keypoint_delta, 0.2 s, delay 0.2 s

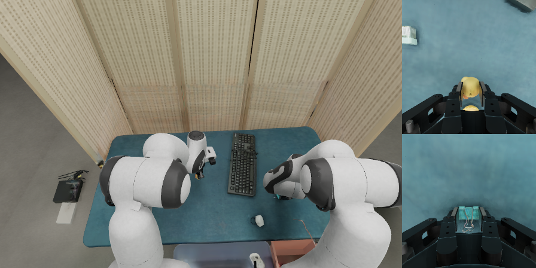R 388 1052 491, 0 100 0, 19 0 -98, 29. L -46 990 581, -1 100 0, 30 1 -95, 24. Camera 1077, -2 75 66, 100 3 0

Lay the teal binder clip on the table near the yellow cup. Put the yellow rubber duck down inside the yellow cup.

R501503499505500472494499528 L410516471495500521510500475
